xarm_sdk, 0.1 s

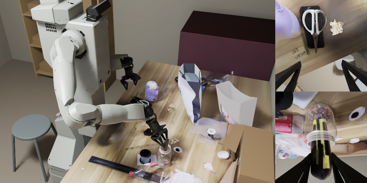R 617 -249 148, 60 -19 -78, 35 94 3, 44. L 218 255 140, 15 -8 -99, -46 -89 0, 90. Camera 884 -1454 1347, -28 78 -56, 94 34 0
right.set_servo_cartesian([616.8, -248.9, 148.2, 177.6, 38.7, 158.3])
right.set_gripper_position(413)
left.set_servo_cartesian([218.2, 255.3, 139.9, 179.9, -9.9, -27.1])
left.set_gripper_position(848)

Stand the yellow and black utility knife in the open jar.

right.set_servo_cartesian([616.5, -247.8, 146.3, 177.3, 38.8, 157.8])
right.set_gripper_position(310)
left.set_servo_cartesian([221.5, 253.4, 142.4, 180.0, -10.3, -27.3])
left.set_gripper_position(849)
